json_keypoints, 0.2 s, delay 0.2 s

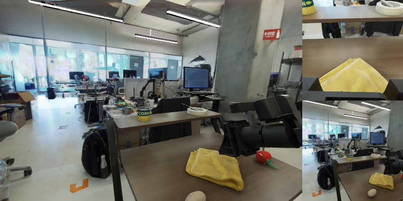R 638 58 94, 89 -2 -46, -3 -100 -1, 38. Camera 361 471 342, 90 -40 -18, -40 -92 3
{"arm": {"points": [531.8, 60.4, 149.5, 639.2, 86.8, 94.7, 637.6, 29.1, 94.2]}}

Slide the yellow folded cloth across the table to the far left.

{"arm": {"points": [523.2, 63.8, 122.7, 626.0, 87.9, 58.7, 623.2, 29.9, 58.8]}}
